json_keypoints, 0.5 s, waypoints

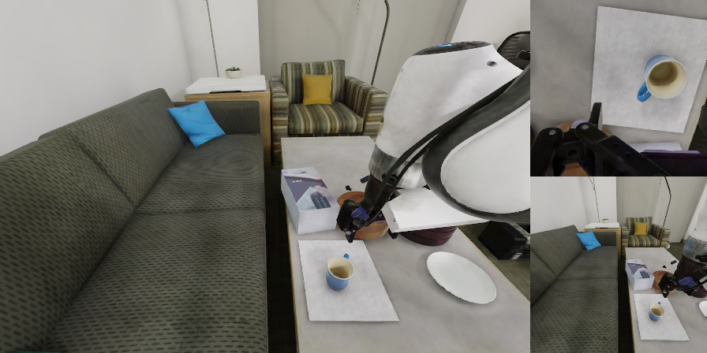R 522 214 184, 4 -2 -100, 10 100 -1, 88. Camera 264 472 547, 82 -13 -55, -17 -98 -3
{"arm": {"points": [517.2, 215.5, 303.8, 517.3, 159.9, 184.6, 527.5, 267.4, 183.4]}}

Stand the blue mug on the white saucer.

{"arm": {"points": [533.1, 252.1, 226.3, 521.5, 199.4, 106.3, 549.6, 303.6, 106.3]}}
